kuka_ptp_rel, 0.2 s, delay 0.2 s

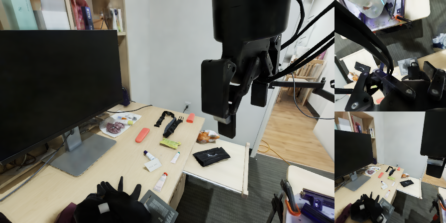R joints 3 -34 22 -140 6 95 33, 292 141 430, -17 -16 -97, 21 96 -19, 88. Camera 267 386 550, 48 -74 -46, -82 -57 5

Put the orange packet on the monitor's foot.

PTP_REL {A1 -0.95, A2 4.41, A3 -2.12, A4 1.39, A5 2.19, A6 3.96, A7 2.38}
